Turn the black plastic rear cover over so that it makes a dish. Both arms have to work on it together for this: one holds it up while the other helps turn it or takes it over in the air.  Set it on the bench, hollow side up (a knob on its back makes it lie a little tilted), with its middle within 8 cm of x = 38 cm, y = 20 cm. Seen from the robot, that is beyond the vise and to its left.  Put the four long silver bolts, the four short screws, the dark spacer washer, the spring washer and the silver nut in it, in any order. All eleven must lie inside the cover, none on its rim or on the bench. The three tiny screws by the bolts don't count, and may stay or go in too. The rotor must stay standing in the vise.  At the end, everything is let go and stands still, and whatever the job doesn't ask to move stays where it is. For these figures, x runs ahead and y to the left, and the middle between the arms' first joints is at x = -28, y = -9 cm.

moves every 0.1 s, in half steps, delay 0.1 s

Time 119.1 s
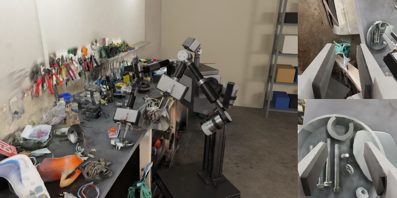C520 R460682594477571434406501534033e481627733 L516629568457590492419466547018e587623524

R522428570504502499500
R523434572504502499500
R524438575504504499500e467460556
R526438575504504499500e472462554
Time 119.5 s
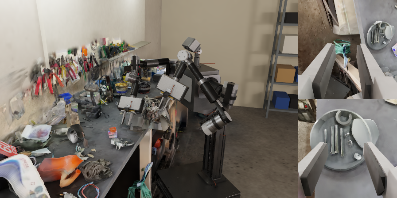C520 R465668608476574437407501536033e473617744 L516629568457590492419466547018e587623524

R526440575505502498500
R526438575505502498500
R526438575503504499500
R526440575503504499500
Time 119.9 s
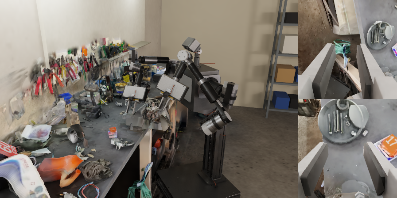C520 R471656624476577441408501539033e468608755 L516629568457590492419466547018e587623524

R526440575504502499500
R526438575504502499500
R526438575504504499500
R528440576505504498500
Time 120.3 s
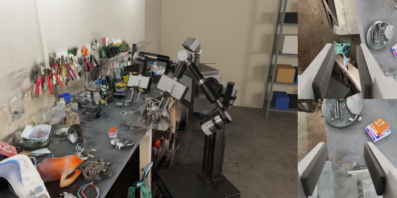C520 R477644640476579444409501541033e466598765 L516629568457590492419466547018e587623524

R528440574505504498500
R526440573
R515462542
R502488511
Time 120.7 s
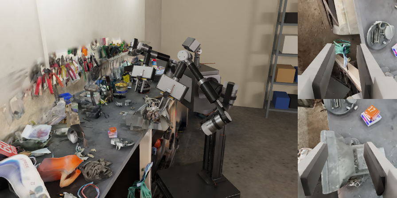C520 R483632655476581447410501543033e466590774 L516629568457590492419466547018e587623524

hold
hold
R497508503503504497500e501498498
R493530512505510491500e501496503
R489558524508520484500e500494511
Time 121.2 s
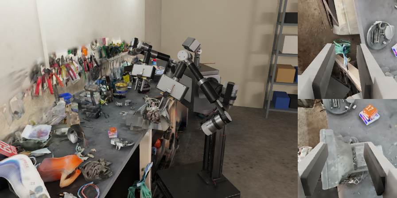C520 R483633657476582448411502545033e466589775 L516629568457590492419466547018e587623524

R481584540513532477500e500492517
R476600555515540471500e501490522
R470610570518550468500e499488525
R463616584520558469500e501484526
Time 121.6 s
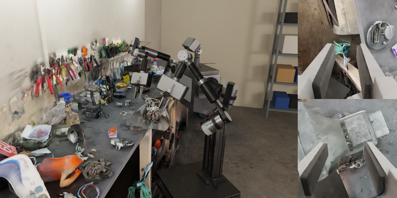C520 R480652666481591462427513567033e466587779 L516629568457590492419466547018e587623524

R459616594520564469500e502482529
R457608601519570471500e504482531
R455598605518574475500e504482531
R457586606517574476500e504482529
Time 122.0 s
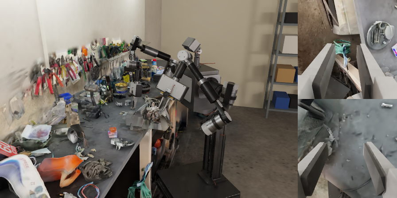C520 R472675686490598483472514595033e466584784 L516629568457590492419466547018e587623524

R459572602516570480500e505482527
R461558590514564486500e504484523
R468546576512552491500e505488517
R475532557508538495500e504490512
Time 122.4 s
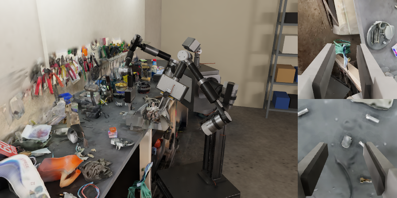C520 R464689705498600497523504597033e467581790 L516629568457590492419466547018e587623524

R486518533506524496500e502494507
R493506512503510499500e501498503
hold
hold
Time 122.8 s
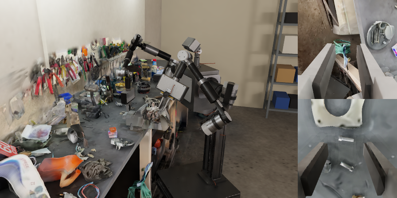C520 R461693711500600500537500593033e468579791 L516629568457590492419466547018e587623524

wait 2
R500504500
R501508503
R501510503
R499510502
R500510500
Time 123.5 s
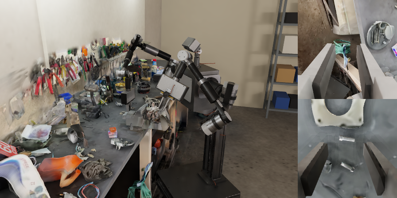C520 R461694711500600500537500593033e468580791 L516629568457590492419466547018e587623524

R500508500
R500508500
R500506500
R500506500
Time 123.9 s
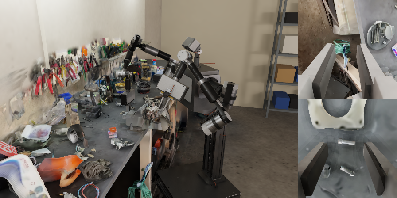C520 R461695711500600500537500593033e467581791 L516629568457590492419466547018e587623524

R500506500
R500506500
R500506500
R500504500
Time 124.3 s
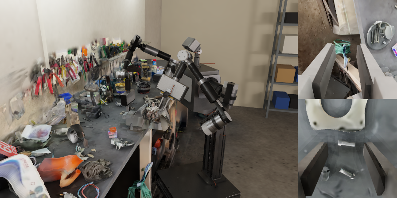C520 R461696711500600500537500593033e467581791 L516629568457590492419466547018e587623524

R502504501
R502506501
R499506502
R499504502
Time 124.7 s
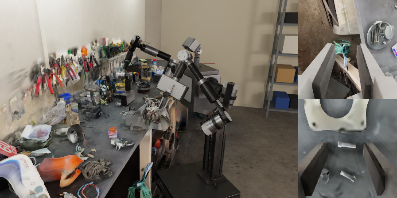C520 R461697711500600500538500593033e467582790 L516629568457590492419466547018e587623524

R500504500
R500506500
R500504500
hold
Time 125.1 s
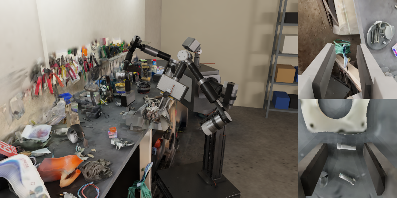C520 R461698711500600500538500593033e466582790 L516629568457590492419466547018e587623524

hold
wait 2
R500502500498498499467
R500502500500498500467
R500500500500500500485
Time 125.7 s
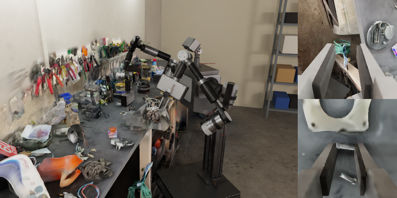C520 R461698711500600499537501593016e466582790 L516629568457590492419466547018e587623524

R500500500500500500485
R499500502500500500485
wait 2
R500478500
R500454500
R498434493498486506490
R497424484495472513490
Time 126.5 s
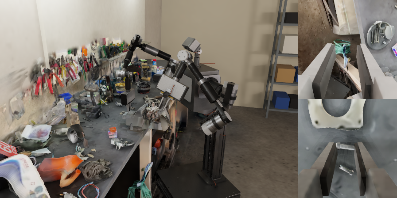C520 R461693711500600499535501594016e468579791 L516629568457590492419466547018e587623524

R497424473494466517490
R496428464495466515490
R494432457495468515490
R496436454495468515490
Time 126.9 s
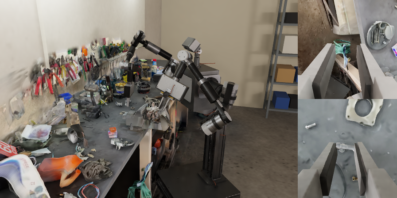C520 R460678705490599494511507599016e472572793 L516629568457590492419466547018e587623524

R497438450495466515490
R496440447495466515490
R496440445495468515490
R496442445493468514490
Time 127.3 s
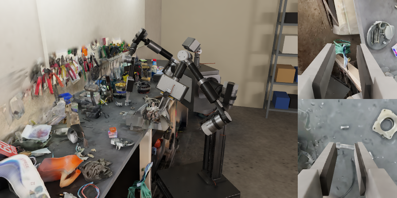C520 R459665695482597486485511598016e476568791 L516629568457590492419466547018e587623524

R496442445493468514490
R495442445495468515490
R495442443495466515490
R496442445495466515490
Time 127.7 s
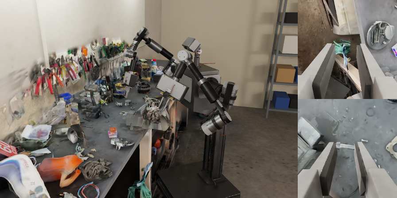C520 R458653684476594477460512591016e478566788 L516629568457590492419466547018e587623524

R496442445495468515490
R496442445495468515490
R496442445495468515490
R498442446495468515490
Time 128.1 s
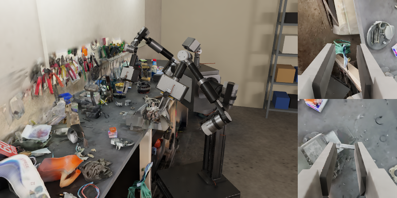C520 R457640672472590467438509578016e479565786 L516629568457590492419466547018e587623524

R498442446495466515490
R497442444493466514490
R497442444493468514490
R496444445495468515490
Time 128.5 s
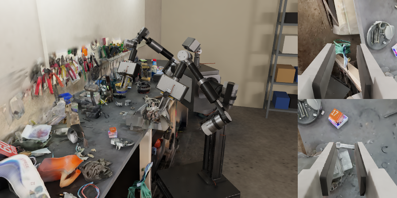C520 R457628660472585455419504559016e479565783 L516629568457590492419466547018e587623524

R498468470497482508490
R501492492
hold
hold
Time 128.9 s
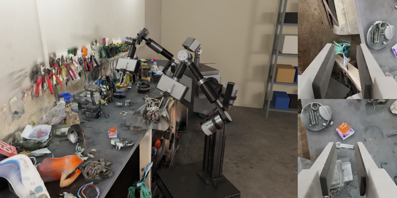C520 R456621654473582450413501549016e478568779 L516629568457590492419466547018e587623524

hold
R495510483e495512485
R483538441499494504490e481544448
R475582389496488505490e469588404
R477628351497484503490e469630369
R494668336498484499490e484664350
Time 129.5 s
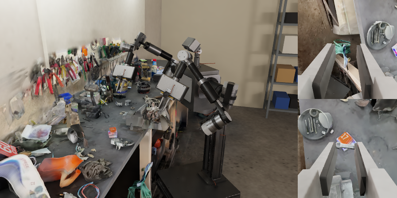C520 R451633639473580447410498544016e475580767 L516629568457590492419466547018e587623524

R515698342501488496490e508682350
R540712366505490493490e534680366
R559704396505492491490e550660393
R561670431505494491490e551624423
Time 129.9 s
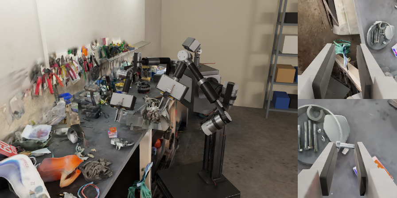C520 R453672609477581446407498537016e477613739 L516629568457590492419466547018e587623524

R548608462505496493490e537574456
R523542485e517528483
R506508496
hold
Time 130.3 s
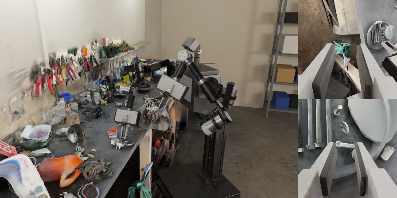C520 R461691602482583448406501535016e484628730 L516629568457590492419466547018e587623524

hold
hold
R500500500500500500514
R500500500500500500507
hold
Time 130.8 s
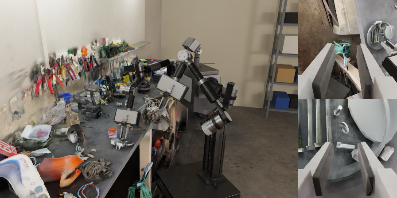C520 R461691602482583448406501535024e484628730 L516629568457590492419466547018e587623524

hold
hold
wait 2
R503478510
R506456519
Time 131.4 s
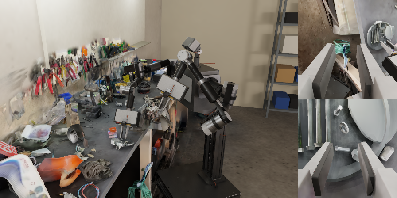C520 R461690602482583448406501534023e483627731 L516629568457590492419466547018e587623524

R502438541
R499430561497504501500
R495432573
R493436578499504504500
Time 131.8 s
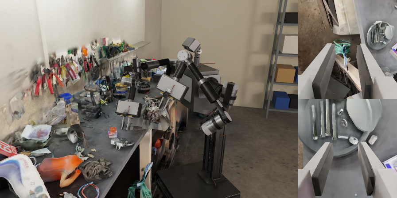C520 R463678611481583447406502535023e476621740 L516629568457590492419466547018e587623524

R492438580
R492440580497504501500
R491440582
R491440582499504502500
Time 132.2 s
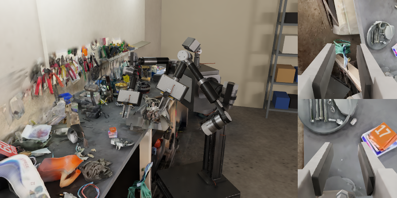C520 R462665628479582447407501538023e467612755 L516629568457590492419466547018e587623524

R492440580499506502500
R494440581e480474573
R494440581497504501500e482476574
R494440581
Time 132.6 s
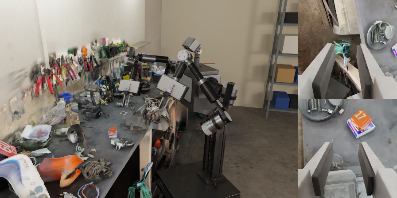C520 R461653645477582447409500540023e462605770 L516629568457590492419466547018e587623524

R494440581497504501500
R494440581497506501500
R496464547
R495488513
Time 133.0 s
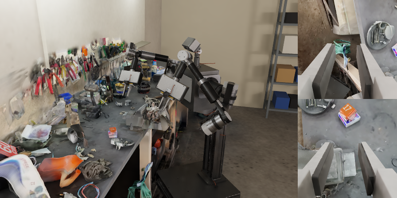C520 R461642660475581447410501543023e460600784 L516629568457590492419466547018e587623524

hold
hold
R505512504503500499500e500496500
R515542516509502493500e504490501
R526580535518506485500e508480503
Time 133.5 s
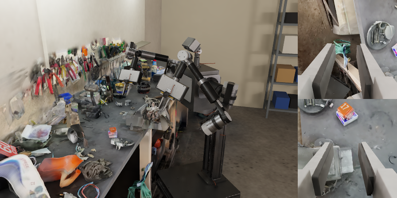C520 R461643662476582448410501544023e460598786 L516629568457590492419466547018e587623524

R533610557526510480500e509470503
R531628579532518476500e513462505
R526632599535524474500e517456506
R516624614536530477500e519454507
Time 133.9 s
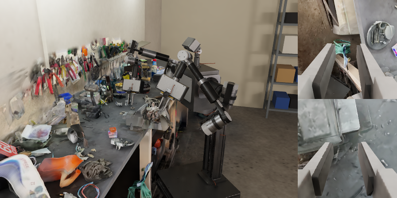C520 R468667676487594468416507554023e462592787 L516629568457590492419466547018e587623524

R507608622533536478500e519454507
R499586619530538481500e520456509
R493564606526536486500e519462507
R494544581521528490500e516470504
